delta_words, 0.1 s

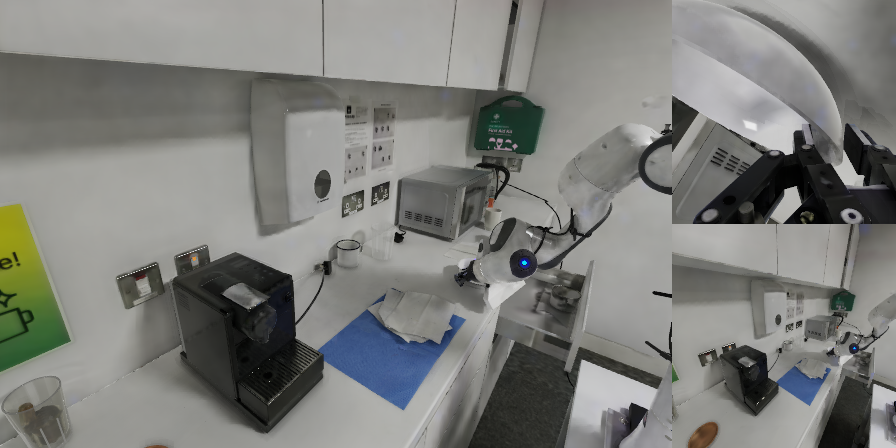R 439 567 990, -8 56 82, -82 44 -38, 30. Camera 600, 0 36 93, 100 0 0

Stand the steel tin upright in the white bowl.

R left 1 away 1 tipaway 0 close 1
